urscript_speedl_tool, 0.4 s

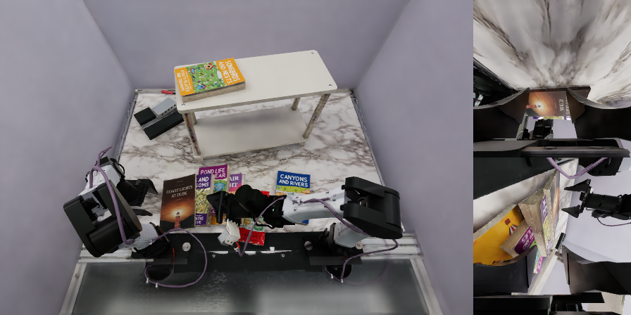R -73 755 245, -86 50 6, -50 -86 1, 58. L -324 823 263, 12 99 -3, 6 2 100, 79. Camera 851, 0 87 49, 100 0 0

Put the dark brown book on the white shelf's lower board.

speedl(in_tool([-0.001, -0.012, 0.019, 0.02, 0.02, 0.00]), a=5) # right
rq_move(89) # right
speedl(in_tool([-0.051, -0.002, 0.029, 0.01, -0.01, 0.00]), a=5) # left
rq_move(20) # left
